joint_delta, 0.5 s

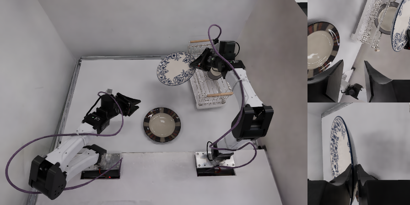R joints 2 92 85 -29 -28 34, 438 -192 301, 70 48 -53, 1 -74 -67, 8. L joints -28 52 31 -8 10 -84, 252 108 214, 68 -55 -48, 39 -29 88, 36. Camera -164 30 976, 48 -1 -87, -2 -100 0

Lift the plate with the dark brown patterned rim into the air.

R430503663311553343492 L611540432530736673501
